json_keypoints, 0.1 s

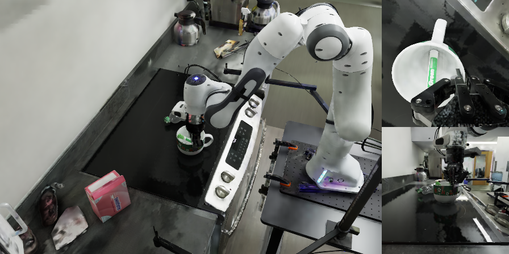R 522 123 73, 1 0 -100, -63 77 0, 6. Camera 207 980 1084, 26 -67 -70, -93 -36 0
{"arm": {"points": [520.9, 122.6, 193.4, 529.8, 112.7, 73.5, 513.6, 132.5, 73.4]}}

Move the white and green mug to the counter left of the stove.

{"arm": {"points": [521.3, 131.7, 219.7, 527.9, 123.9, 99.7, 514.3, 138.6, 99.7]}}
